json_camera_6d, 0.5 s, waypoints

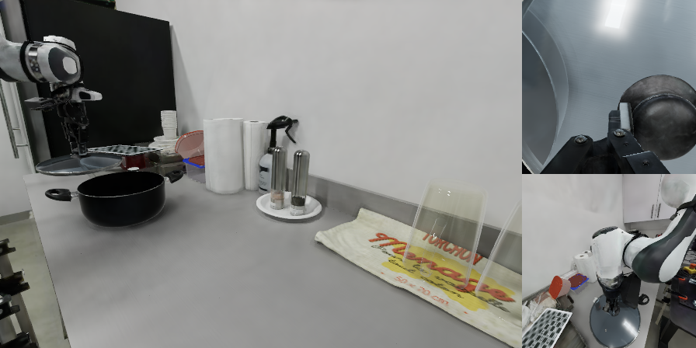R -618 -78 878, -4 95 30, -83 -20 52, 47. Camera 391, 3 -95 -30
{"arm": {"position": [-0.618, -0.078, 0.878], "rotation": [-0.555, 0.224, -0.801, -0.831, -0.199, 0.520], "gripper": 0.047}}

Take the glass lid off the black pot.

{"arm": {"position": [-0.679, -0.064, 0.890], "rotation": [-0.533, 0.226, -0.815, -0.845, -0.186, 0.501], "gripper": 0.007}}
